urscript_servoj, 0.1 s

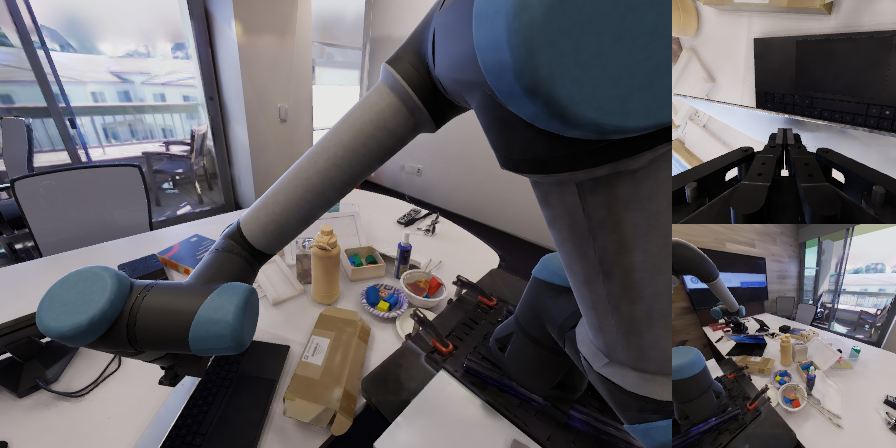R joints -132 -53 98 -135 -118 186, 479 -414 195, -32 -35 -88, 67 58 -47, 1. Camera 516 -1 651, -58 -66 -47, -76 65 3
servoj([-2.3119, -0.9286, 1.7090, -2.3493, -2.0595, 3.2385])
rq_move(252)

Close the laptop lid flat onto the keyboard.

servoj([-2.3023, -0.9125, 1.8399, -2.4913, -2.0583, 3.2481])
rq_move(255)
